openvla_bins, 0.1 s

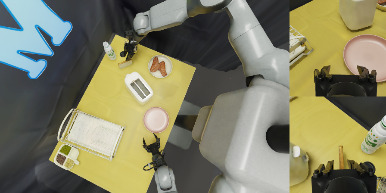R -150 -296 870, -44 34 83, -42 -90 15, 39. L 29 288 820, -28 -45 85, 92 -36 11, 79. Camera 953, 0 -15 -99

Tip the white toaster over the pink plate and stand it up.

131 129 127 124 127 129 114 126 126 127 129 128 133 228
